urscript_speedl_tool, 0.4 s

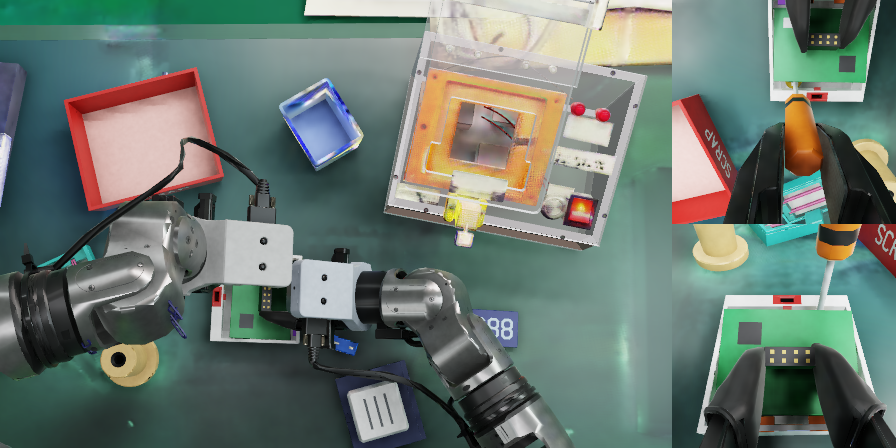R -55 829 52, -90 43 2, 3 1 100, 26. L -102 754 75, 13 99 -1, -3 0 -100, 17. Camera 859, 1 99 15, 100 -1 0

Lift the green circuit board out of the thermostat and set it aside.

speedl(in_tool([0.023, 0.001, -0.009, 0.00, 0.00, 0.00]), a=5) # right
rq_move(255) # right
speedl(in_tool([0.000, 0.000, 0.000, 0.00, 0.00, 0.00]), a=5) # left
rq_move(255) # left
